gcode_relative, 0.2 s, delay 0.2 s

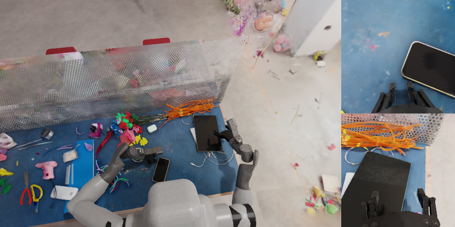R 465 -320 110, 78 21 -58, 27 -96 1, 72. L 353 98 17, 4 -49 -87, -100 -8 0, 23. Camera 45 7 1249, 44 -3 -90, -10 -99 -2

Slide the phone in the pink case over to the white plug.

T2 G91 G1 X-1.0 Y-17.7 Z0.4 A0.0 B0.0 C0.0 S22.3
